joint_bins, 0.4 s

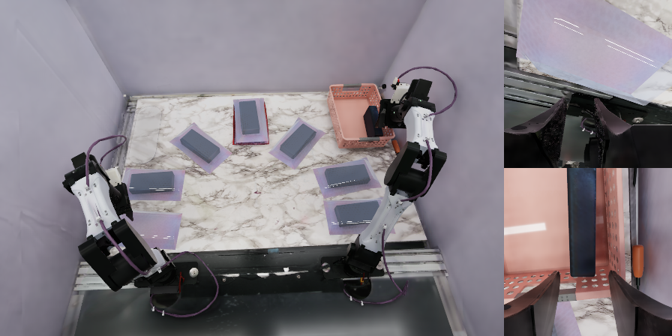R joints -25 124 111 -41 -12 -17, 498 -505 122, 61 -5 -79, -8 -100 0, 52. L joints 34 77 62 -70 2 14, 159 422 120, 7 3 -100, 35 -94 0, 29. Camera -148 45 959, 49 -3 -87, -4 -100 1

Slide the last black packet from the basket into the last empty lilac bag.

129 135 119 144 128 129 156 128 128 128 128 128 128 88
